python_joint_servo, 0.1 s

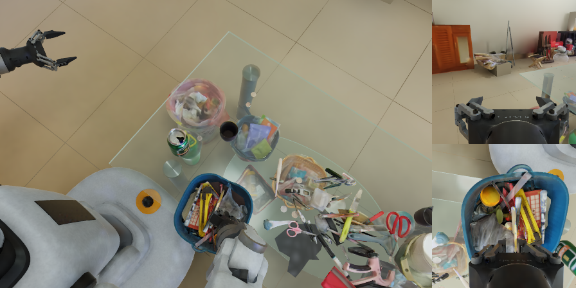R joints -73 -53 9 133 -45 20 11, 321 -252 104, 26 32 -91, -22 94 26, 20. L joints 87 -59 -84 -111 -26 34 62, 421 446 165, 89 -37 -27, -39 -92 0, 102. Camera 260 -276 1001, 22 18 -96, 63 -78 0
right.servo_j([-1.267, -0.933, 0.161, 2.313, -0.790, 0.347, 0.185])
right.gripper.move(0.020)
left.servo_j([1.523, -1.034, -1.473, -1.935, -0.450, 0.593, 1.077])
left.gripper.move(0.102)

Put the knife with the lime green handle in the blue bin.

right.servo_j([-1.212, -0.961, 0.149, 2.277, -0.791, 0.414, 0.244])
right.gripper.move(0.027)
